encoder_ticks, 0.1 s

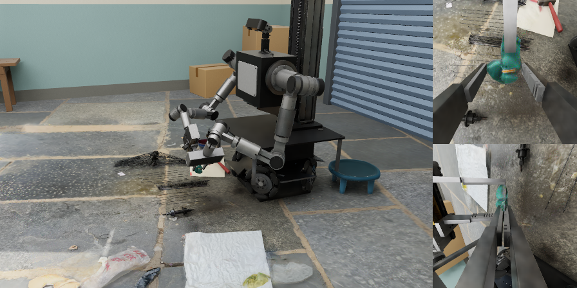R joints 130 -92 -117 -68 56 86 30, 355 31 212, -4 69 -72, -1 -72 -69, 2. L joints -98 -93 121 -104 -39 87 51, 361 62 196, 0 -70 -71, -100 0 1, 45. Camera 862 1675 937, -32 -88 -34, -94 34 0
3533,1001,717,1277,2688,3021,2387,2,932,990,3423,860,1606,3032,2631,45

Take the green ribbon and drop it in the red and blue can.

3533,1002,717,1276,2688,3022,2395,0,934,992,3421,859,1602,3029,2634,59
